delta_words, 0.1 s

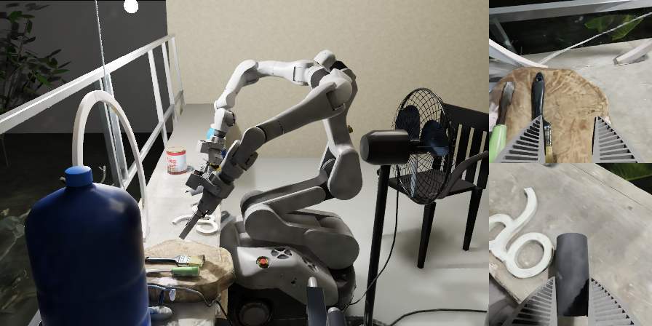R -194 799 1882, -31 91 -28, -66 1 75, 42. L -196 720 1316, -55 83 9, 16 0 99, 68. Camera 877, 0 34 94, 100 0 0

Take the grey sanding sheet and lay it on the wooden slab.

R left 4 up 10 near 7 ccw 4 close 4 L right 1 up 8 away 19 cw 3 open 2
